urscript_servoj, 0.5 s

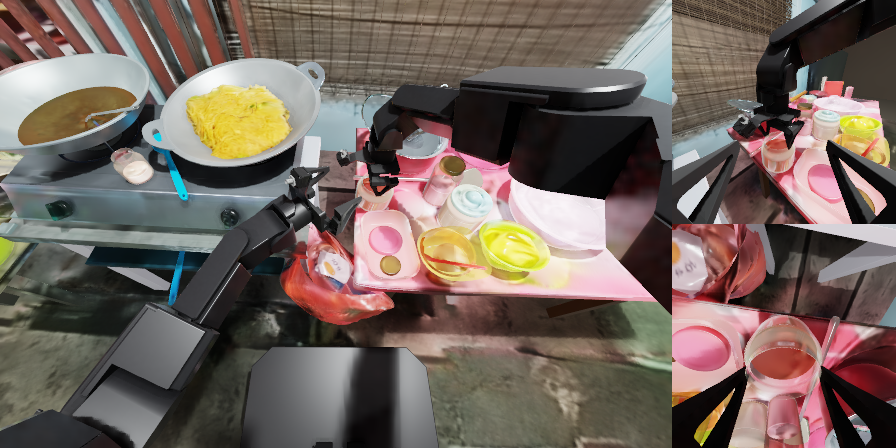R joints -70 7 101 -34 -46 56 42, 656 -85 -24, 1 0 -100, 99 10 1, 79. L joints 10 -15 -25 89 18 -26 -1, 554 13 78, 64 -77 0, -77 -64 0, 100. Torso joints 80. Base. Camera 218 27 491, 51 -1 -86, 0 -100 1
servoj([-1.2234, 0.1175, 1.7632, -0.6020, -0.8089, 0.9840, 0.7305]) # right
rq_move(53) # right
servoj([0.1666, -0.2584, -0.4360, 1.5503, 0.3186, -0.4608, -0.0254]) # left
rq_move(0) # left
set_torso([0.080])
set_base([0.000, 0.000, 0.0000])

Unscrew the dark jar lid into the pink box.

servoj([-1.2231, 0.1103, 1.7637, -0.5928, -0.8065, 0.9924, 0.7284]) # right
rq_move(5) # right
servoj([0.1613, -0.2630, -0.4311, 1.5523, 0.3210, -0.4615, -0.0254]) # left
